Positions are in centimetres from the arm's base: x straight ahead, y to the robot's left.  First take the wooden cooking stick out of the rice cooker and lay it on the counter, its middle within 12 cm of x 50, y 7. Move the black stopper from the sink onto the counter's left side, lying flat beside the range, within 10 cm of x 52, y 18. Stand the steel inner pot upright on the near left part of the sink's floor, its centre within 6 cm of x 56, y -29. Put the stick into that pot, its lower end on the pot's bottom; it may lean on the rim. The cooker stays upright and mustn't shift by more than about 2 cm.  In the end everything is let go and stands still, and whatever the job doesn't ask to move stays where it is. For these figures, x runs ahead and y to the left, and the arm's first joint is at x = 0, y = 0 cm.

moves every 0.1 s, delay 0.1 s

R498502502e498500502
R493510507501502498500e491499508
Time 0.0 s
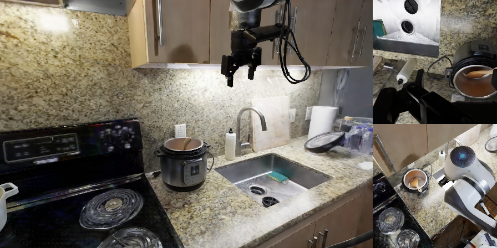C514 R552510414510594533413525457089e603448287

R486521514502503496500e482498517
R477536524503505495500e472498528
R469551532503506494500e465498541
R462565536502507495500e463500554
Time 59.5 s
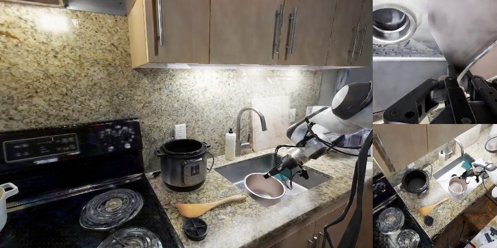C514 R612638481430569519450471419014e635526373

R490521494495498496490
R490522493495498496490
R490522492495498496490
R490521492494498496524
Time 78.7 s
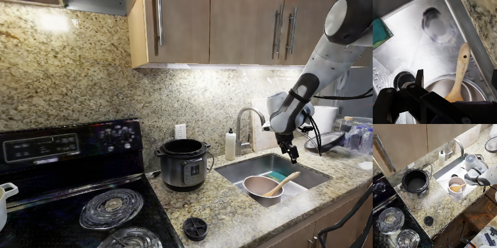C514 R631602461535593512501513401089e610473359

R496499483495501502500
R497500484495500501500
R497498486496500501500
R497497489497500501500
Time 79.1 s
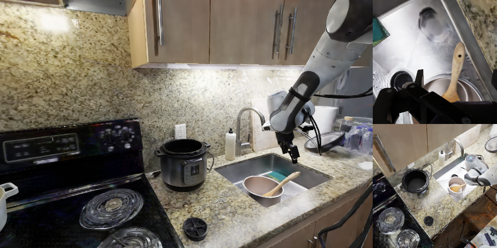C514 R631602459535593510500511401089e610472358

R498495492
R499495495
R500497498
hold
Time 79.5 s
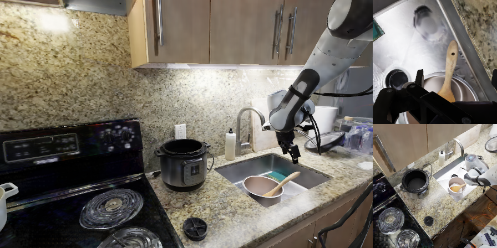C514 R630601457534594508500509400089e610471357

hold
R500502501
R500502501
R500502502
R500501502
R500501502
R500501502
R500501502
R500501502
R500501502
R500501502
R500501502
R500501502
R500501502
R500501502
R500501502
R500501502
R500501502
R500501502
R500501502
R500500502
R500500502
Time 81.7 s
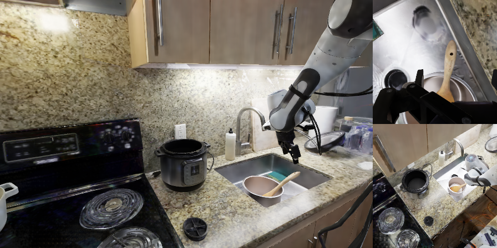C514 R630601456534594508500508400089e610471356

hold
hold
hold
hold
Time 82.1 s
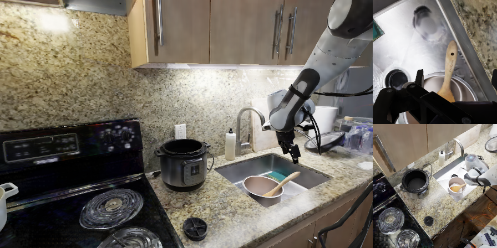C514 R630601456534594508500509400089e610471356

done
